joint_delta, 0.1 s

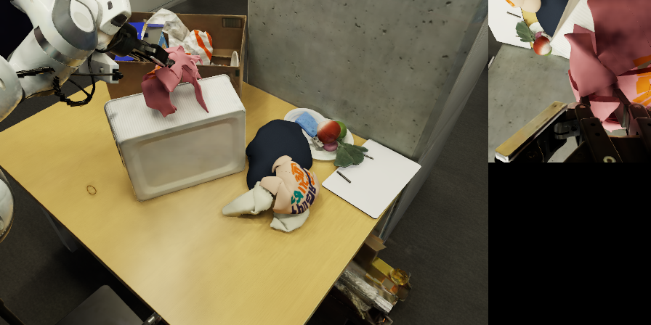R joints 55 34 -21 -72 -31 130 46, 704 445 439, 69 -15 -71, -4 97 -25, 30. Camera 223 -261 950, 51 47 -72, 68 -73 0

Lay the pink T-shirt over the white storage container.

R501497501494502498500471
